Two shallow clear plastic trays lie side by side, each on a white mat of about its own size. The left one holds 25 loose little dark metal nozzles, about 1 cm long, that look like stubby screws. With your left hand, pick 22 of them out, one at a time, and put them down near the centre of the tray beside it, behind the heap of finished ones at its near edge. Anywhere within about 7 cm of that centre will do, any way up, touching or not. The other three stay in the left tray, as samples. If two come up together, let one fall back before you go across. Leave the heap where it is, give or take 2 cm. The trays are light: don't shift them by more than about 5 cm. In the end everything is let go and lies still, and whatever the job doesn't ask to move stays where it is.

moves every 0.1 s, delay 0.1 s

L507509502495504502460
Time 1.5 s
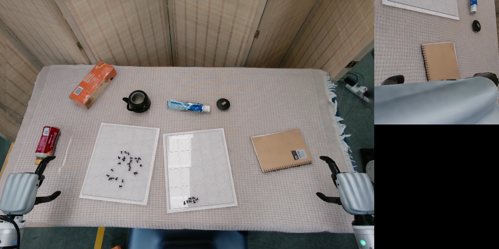C565 R603670281457576548503448585103e618600201 L398668281544575550497446584103e381602199

L514517503491507505460
L520522504491508505460
L523526505492507504460
L523527505493506504471
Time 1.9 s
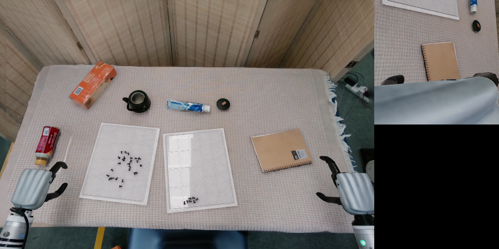C565 R603670281457576548503448585103e618600201 L403675282543582537507456589035e381601203

L524527504492506503491
L524528504492506503500
L524527505493506504500
L523527505493506504500
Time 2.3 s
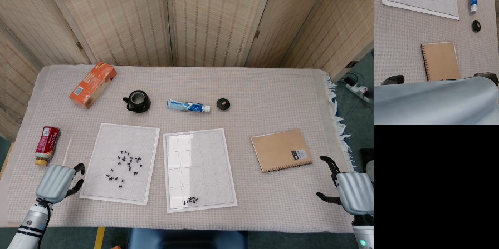C565 R603670281457576548503448585103e618600201 L412687284541588525517466593016e383603210

L524528505492506503500
L523528505492506503500
L520525504493506503500
L515521504494505503500
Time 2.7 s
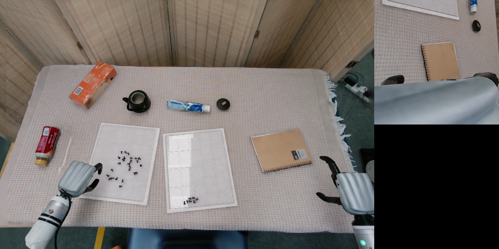C565 R603670281457576548503448585103e618600201 L421698286538592512526478594016e385607216

L511518504495505503500
L509514503496504502500
L508511502497503502500
L507509501496503502500
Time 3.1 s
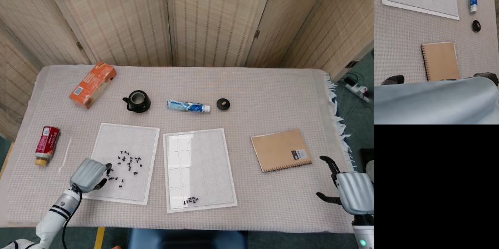C565 R603670281457576548503448585103e618600201 L425704288535594503532485593016e388608221

L505508501496503502500
L503507502496503502500
L503507502496503502500
L503506502497503502500
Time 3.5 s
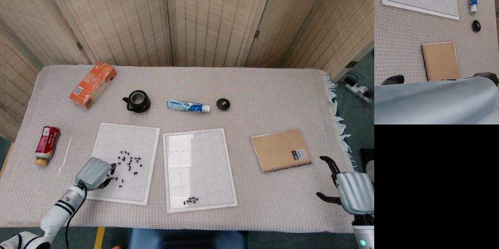C565 R603670281457576548503448585103e618600201 L427708288533594496536491593016e390608225

L502505502497503502500
L501504501498502502500
L500501500
hold
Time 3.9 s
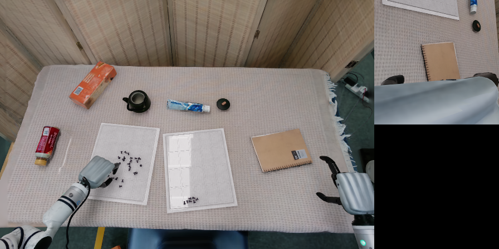C565 R603670281457576548503448585103e618600201 L428709289530595492539495592016e391607227

hold
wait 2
L504504497500500500509
L508507494500500500509
L511508492
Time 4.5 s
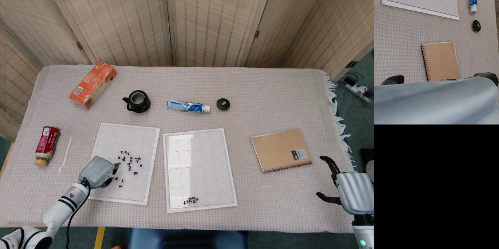C565 R603670281457576548503448585103e618600201 L429710288529595492540495592016e391608227

L509507494
L507505496
L503505499
L500506502
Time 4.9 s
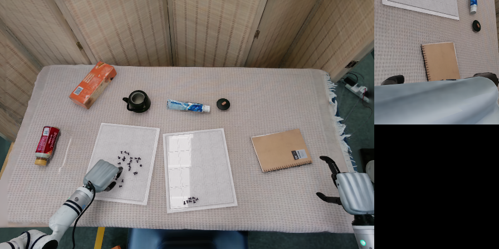C565 R603670281457576548503448585103e618600201 L431713286529595492540495592016e391611226

L499507503
L499506502
L500503501
hold
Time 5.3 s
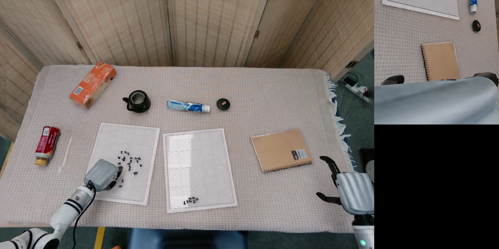C565 R603670281457576548503448585103e618600201 L430715287530595492539495592016e392613227

L502501500
L502501500
hold
hold
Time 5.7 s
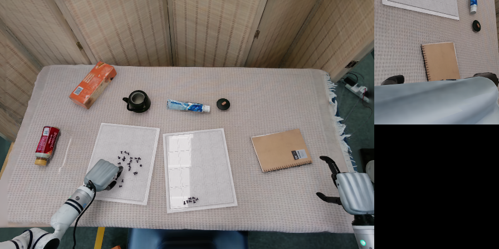C565 R603670281457576548503448585103e618600201 L431715287530595492539495592016e392613227

hold
L500503501
L499505502
L498506502
L498504502
L499504501
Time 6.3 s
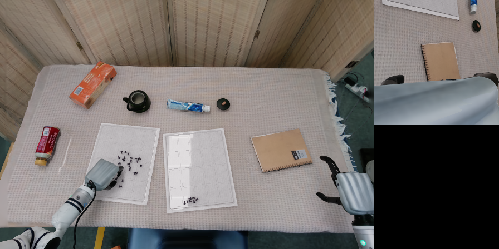C565 R603670281457576548503448585103e618600201 L430717288530595492539495592016e393614227

L500505500
L500504499
L500503498
L500503497
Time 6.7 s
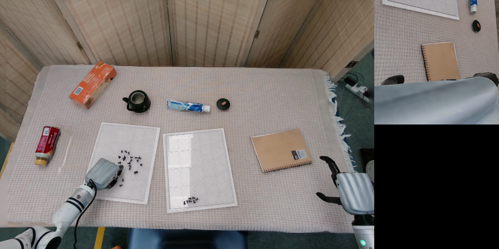C565 R603670281457576548503448585103e618600201 L430717289530595493539494592016e393615227

L500503497
L500503497
L500503497
L500503497
L500503497
L500503497
L500503497
L500503497
L500503497
L500503497
L500501497
L500499497
L500499497
hold
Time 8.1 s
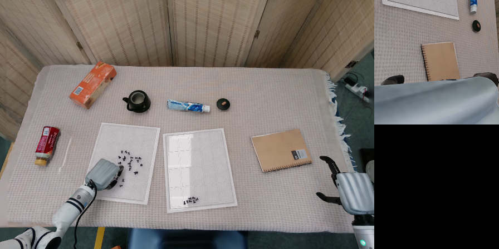C565 R603670281457576548503448585103e618600201 L430717288530595492539495592016e393615227

hold
hold
hold
hold
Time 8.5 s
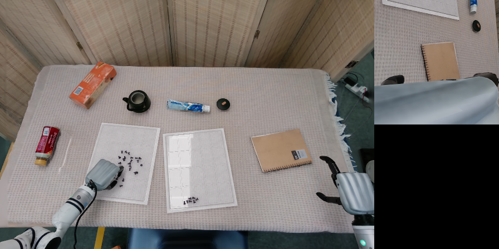C565 R603670281457576548503448585103e618600201 L430717288530595492540495592016e393615227

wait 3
L500500500500500499495
L500501500500500499495
L499502500500500500495
L501503499500500500495
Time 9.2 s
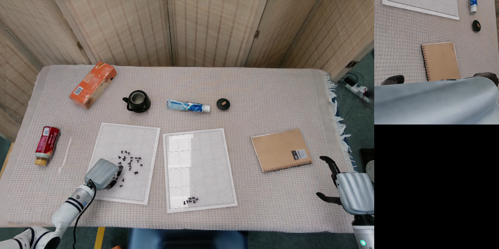C565 R603670281457576548503448585103e618600201 L430717289530595492539495592016e393615227

L500502499500500500495
L500501499500500500495
L500494499500508500495
L500487499500515499495
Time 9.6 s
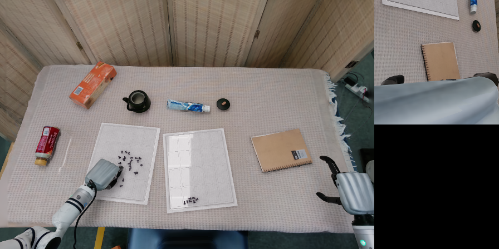C565 R603670281457576548503448585103e618600201 L431717288531595491541495591010e394614228

L509479514501519502495
L523475523501520502509
L519482517502512501500
L503495506502504502500
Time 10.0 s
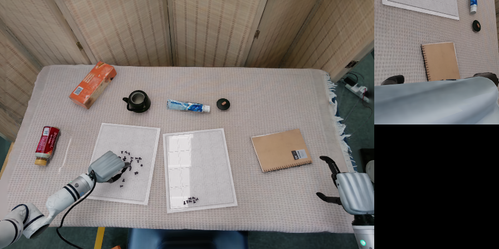C565 R603670281457576548503448585103e618600201 L437709293528595484562495579010e397608235

hold
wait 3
L520487504
L540474508501501501500
L554465511501502500500
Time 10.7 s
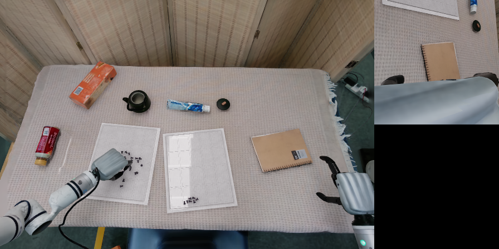C565 R603670281457576548503448585103e618600201 L442706294525596485563495577010e398604237

L551466510500501501500
L546479508
L541491506500500499500
L535499503
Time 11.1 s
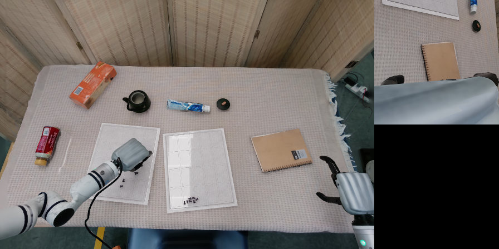C565 R603670281457576548503448585103e618600201 L460695299523596487564495576010e402597242

L537500503500501500500
L538501505
L538501504500501499500
L536503505500502500500
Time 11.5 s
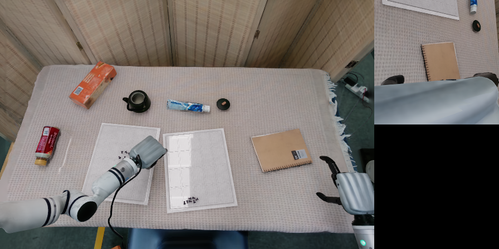C565 R603670281457576548503448585103e618600201 L474696301521597487565496576010e410599248

L536505507
L535504505501501500500
L535507504501501501500
L536509505
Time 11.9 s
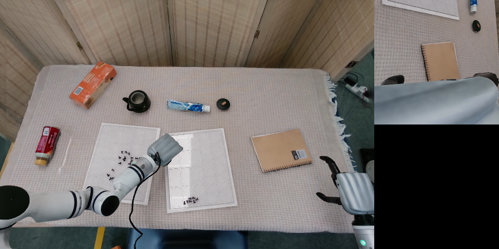C565 R603670281457576548503448585103e618600201 L487698304520597487566496575010e421601253

L534509504501501501500
L533511505
L534514505501501500500
L532514504
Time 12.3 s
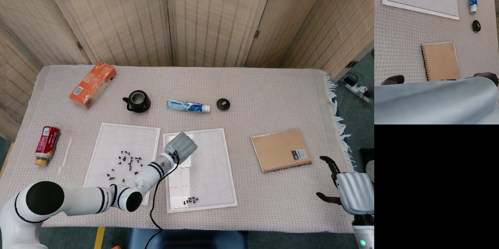C565 R603670281457576548503448585103e618600201 L500702308518598489566496575010e433606256

L528516502500502501500
L523517502
L520516501
L517513500500500501500
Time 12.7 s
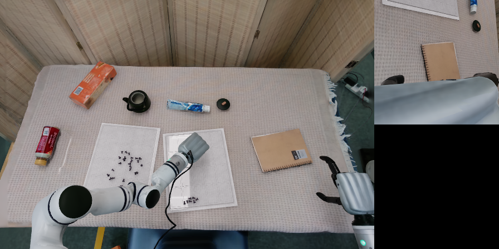C565 R603670281457576548503448585103e618600201 L510708309517598489568497574010e443613256

L513509500
L509509499
L505509499
L504508499500501500500
